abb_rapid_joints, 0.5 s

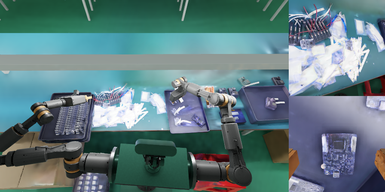R joints 13 96 120 52 147 -58 -5, 548 -195 61, -1 1 -100, -61 79 1, 57. L joints -137 22 116 -142 -112 45 -44, 360 427 348, 61 -41 -68, -12 -89 43, 72. Camera -92 40 1170, 51 2 -86, 6 -100 1
T_ROB_R: MoveAbsJ [12.9,96.4,120.4,51.8,146.9,-57.8,-4.8], vmax, fine, tool0;
T_ROB_R: g_MoveTo 57.4;
T_ROB_L: MoveAbsJ [-137.3,21.6,115.8,-141.9,-112.0,45.4,-43.5], vmax, fine, tool0;
T_ROB_L: g_MoveTo 71.7;

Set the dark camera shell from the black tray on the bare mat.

T_ROB_R: MoveAbsJ [31.9,81.2,116.7,83.3,143.6,-49.0,-7.0], vmax, fine, tool0;
T_ROB_R: g_MoveTo 64.5;
